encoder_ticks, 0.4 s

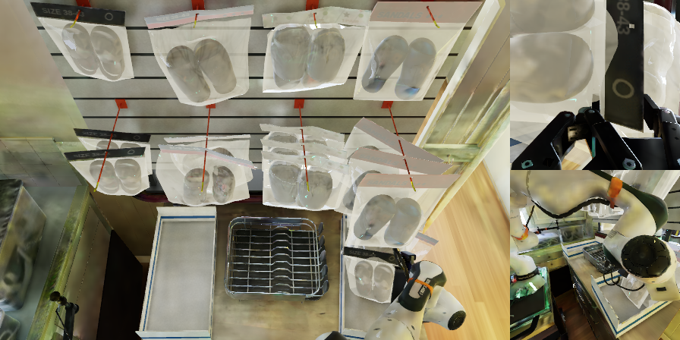R joints -66 34 17 -94 62 134 -13, 574 -512 167, 79 20 -58, 59 0 81, 45. Camera -16 2 1504, 59 2 -80, 3 -100 0
1294,2440,2241,980,2757,3568,1899,45

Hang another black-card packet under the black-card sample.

1292,2420,2239,975,2746,3558,1919,5
